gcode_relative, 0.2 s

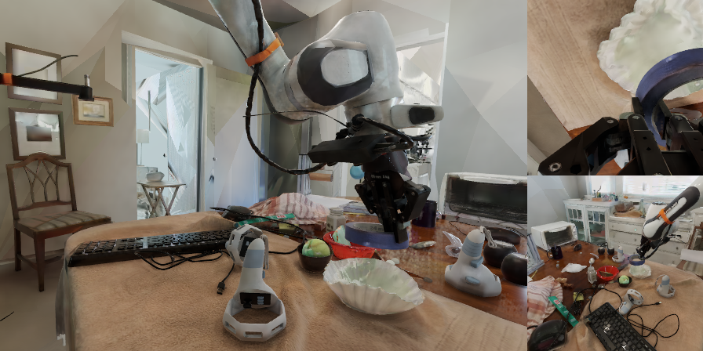R 634 -213 139, 22 -15 -96, 36 93 -7, 17. Camera 172 -384 267, 67 74 -9, 74 -67 3

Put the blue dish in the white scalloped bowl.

G91 G1 X-8.8 Y4.5 Z-10.4 A-0.1 B0.8 C2.7 S0.0
